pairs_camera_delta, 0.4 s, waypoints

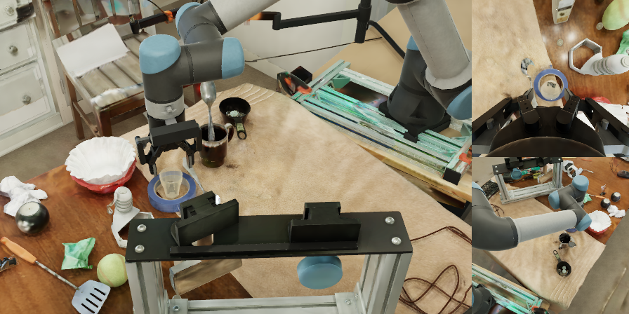R -138 20 1206, 1 75 67, -94 22 -24, 68. Camera 910, 0 -75 -67

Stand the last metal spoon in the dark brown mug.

position x=+82 y=+23 z=-9 rotation rx=+0.2 ry=-4.3 rz=-3.6 grip=+1
